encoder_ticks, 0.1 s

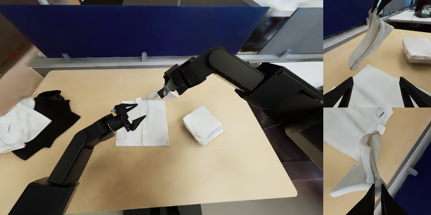R joints -56 25 61 -103 -10 65 49, 544 -11 243, 42 41 -81, 56 59 59, 9. L joints -9 -25 -7 105 18 -40 -10, 453 117 166, 61 -77 -19, -79 -60 -8, 70. Torso joints 40. Base. Camera 225 23 593, 50 -2 -87, -1 -100 2
1412,2330,2741,880,1929,2791,2601,9,1947,1767,1965,3242,2255,1591,1939,70,40,0,0,2048

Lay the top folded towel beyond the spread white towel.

1412,2330,2741,882,1929,2791,2600,0,1954,1795,1956,3242,2211,1615,1940,70,40,0,0,2048
